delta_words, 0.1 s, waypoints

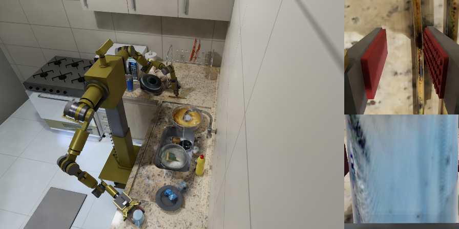R -207 1411 526, 77 2 -64, -64 1 -77, 81. L 53 1424 1774, 18 98 4, -22 8 -97, 29. Camera 1634, 0 69 72, 100 0 0

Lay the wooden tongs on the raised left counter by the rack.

R left 15 up 29 away 6 tipaway 0 open 2 L right 0 tipright 1 open 1
